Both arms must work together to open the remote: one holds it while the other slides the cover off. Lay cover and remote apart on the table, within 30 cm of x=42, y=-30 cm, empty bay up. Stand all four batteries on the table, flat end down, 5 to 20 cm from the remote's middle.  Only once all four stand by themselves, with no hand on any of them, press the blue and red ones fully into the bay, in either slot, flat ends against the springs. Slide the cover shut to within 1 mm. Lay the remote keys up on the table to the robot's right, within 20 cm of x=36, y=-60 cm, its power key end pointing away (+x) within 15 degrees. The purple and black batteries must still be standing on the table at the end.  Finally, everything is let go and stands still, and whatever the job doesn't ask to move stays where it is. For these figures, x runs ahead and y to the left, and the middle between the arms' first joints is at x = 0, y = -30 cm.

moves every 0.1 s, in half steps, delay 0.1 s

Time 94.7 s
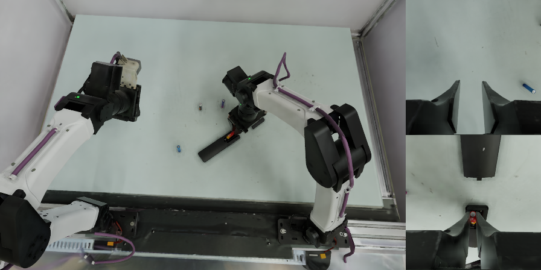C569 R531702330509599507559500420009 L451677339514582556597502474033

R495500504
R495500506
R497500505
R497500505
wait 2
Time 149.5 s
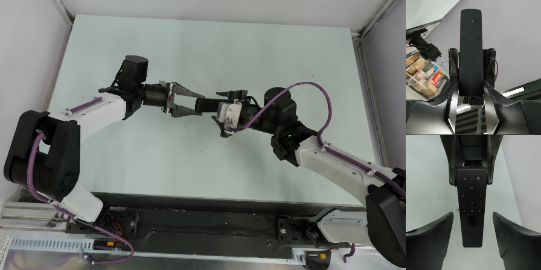C569 R511665335412526540518441579063 L502661332596526496519441578038

hold
hold
R501502498498500501460
R501500498500500500460
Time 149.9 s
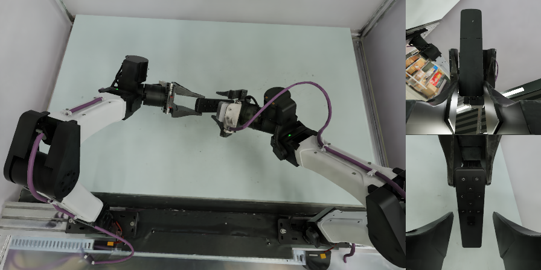C569 R511665335412526540519441579052 L502661332596526496519441578038

R501500498500500500460
R502498501502500501463
R502498501502500501463
R502498501502500499463
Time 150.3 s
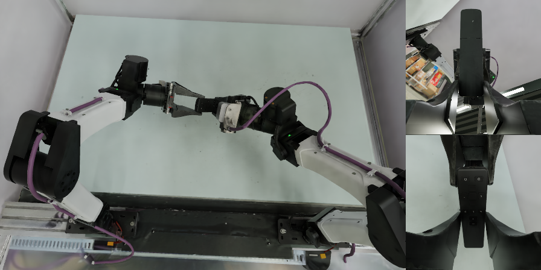C569 R511666334412526539518442580038 L502661332597526496519441578038

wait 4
L500500500500500500526
L500500500500500500526
L500500500500500500525
hold
